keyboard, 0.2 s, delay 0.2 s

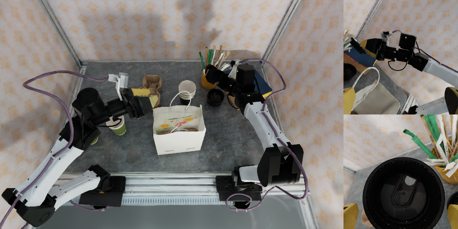R 188 709 588, -41 44 80, 81 58 9, 85. L -69 541 376, 90 2 43, 35 -61 -71, 85. Camera 970, -1 87 49, 100 1 0

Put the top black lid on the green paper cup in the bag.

R> a14 r21 s1 j5 x3 L> w17 k4 q2 l3
